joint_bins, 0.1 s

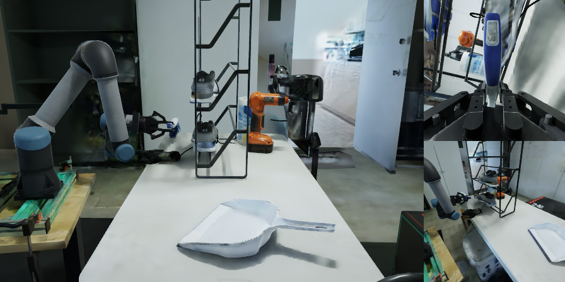R joints -158 -50 132 -256 -120 78, 505 221 91, 99 -13 -9, -12 -25 -96, 19. Camera 462 -1319 447, 14 95 -27, 99 -15 0

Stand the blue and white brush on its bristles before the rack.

128 128 128 128 128 128 0
